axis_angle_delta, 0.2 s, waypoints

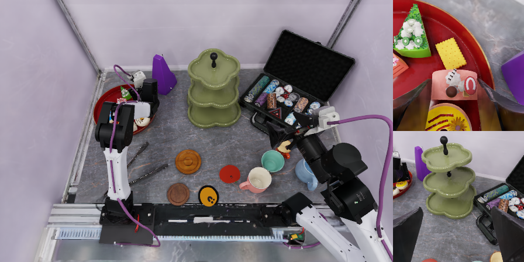R 200 -214 378, 93 37 4, 37 -93 -4, 87. L 550 315 43, 74 53 -41, 58 -81 1, 53. Camera -163 5 954, 49 4 -87, 2 -100 -3

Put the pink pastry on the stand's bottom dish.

right position: 0.0 0.0 0.0
left position: -0.1 -0.1 1.8; rotation: 0.00 -0.84 0.54 0.3; gripper: 4.1
